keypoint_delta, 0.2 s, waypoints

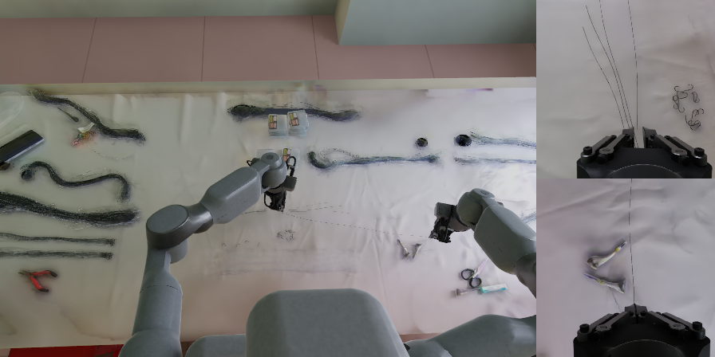R 578 1245 362, -1 100 0, 22 0 98, 0. L 74 1269 470, 21 98 -5, -27 0 -96, 14. Camera 1312, 2 91 42, 100 -2 0

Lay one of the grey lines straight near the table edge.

R500500500501500504499500496 L526523494499500503497501494
